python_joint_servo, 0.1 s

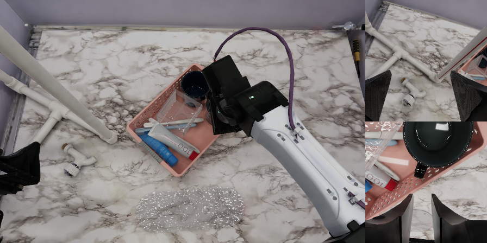R joints 30 112 100 -58 8 17, 368 -99 130, 35 6 -94, 20 -98 1, 26. L joints 16 32 41 -19 13 -14, 255 334 274, 98 5 -19, 10 -96 26, 86. Camera 148 0 756, 34 1 -94, 2 -100 0
right.servo_j([0.525, 1.952, 1.738, -1.012, 0.138, 0.302])
right.gripper.move(0.026)
left.servo_j([0.283, 0.564, 0.714, -0.340, 0.231, -0.237])
left.gripper.move(0.086)

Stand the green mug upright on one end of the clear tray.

right.servo_j([0.512, 2.040, 1.837, -0.994, 0.056, 0.086])
right.gripper.move(0.025)
left.servo_j([0.283, 0.564, 0.714, -0.339, 0.230, -0.241])
